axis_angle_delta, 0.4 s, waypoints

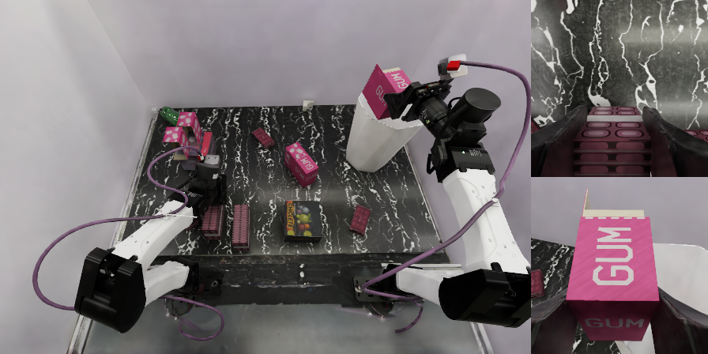R 420 -270 406, 95 32 0, 32 -95 -3, 54. L 278 250 83, 65 3 -76, 3 -100 -2, 48. Camera -103 45 850, 51 4 -86, 3 -100 -2

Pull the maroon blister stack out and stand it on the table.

right position: 2.3 -2.3 -1.0; rotation: -0.42 0.82 0.38 5.9; gripper: 1.4
left position: 0.0 0.0 0.0; gripper: 0.4
